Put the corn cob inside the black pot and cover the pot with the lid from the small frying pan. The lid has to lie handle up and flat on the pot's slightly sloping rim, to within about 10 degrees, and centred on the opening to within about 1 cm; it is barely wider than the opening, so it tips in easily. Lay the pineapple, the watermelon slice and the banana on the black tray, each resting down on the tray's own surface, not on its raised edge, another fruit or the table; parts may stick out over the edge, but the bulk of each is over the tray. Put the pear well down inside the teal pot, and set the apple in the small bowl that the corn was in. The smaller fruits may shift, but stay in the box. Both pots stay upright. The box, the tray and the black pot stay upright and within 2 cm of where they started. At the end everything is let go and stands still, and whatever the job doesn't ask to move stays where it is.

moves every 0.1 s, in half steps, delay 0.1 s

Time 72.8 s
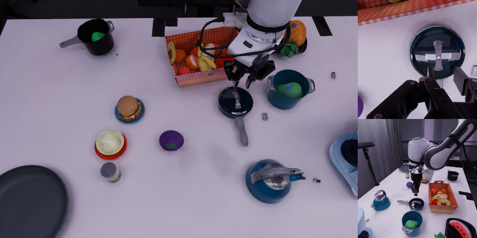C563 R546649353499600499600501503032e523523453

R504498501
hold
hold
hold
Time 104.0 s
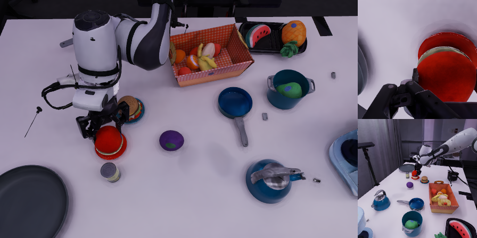C563 R447666316490593464578530555071e497570443

R500500503501500499514
R500500503501500499514
R501500501501500499508
hold
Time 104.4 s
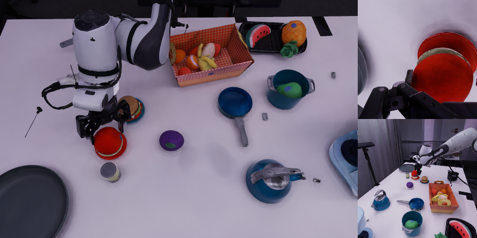C563 R447666316490593465578530555085e497570443

hold
hold
hold
hold
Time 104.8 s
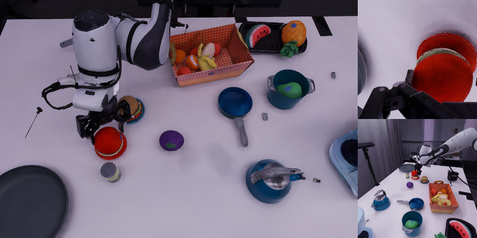C563 R447666316490593465578529555085e497570443

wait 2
R504486504
R509470505
R520438516499502499500
R534408528500504497500
R568400565504512493488
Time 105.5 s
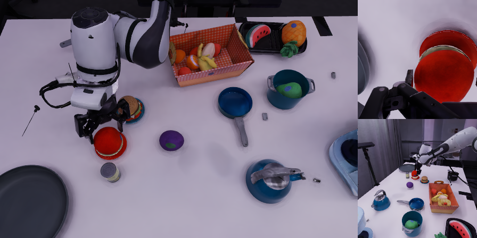C563 R448661316490593464579530554085e498564444

R596404602507520490488
R620424635511528485491
R634446667516534482500
R641480698522542479500
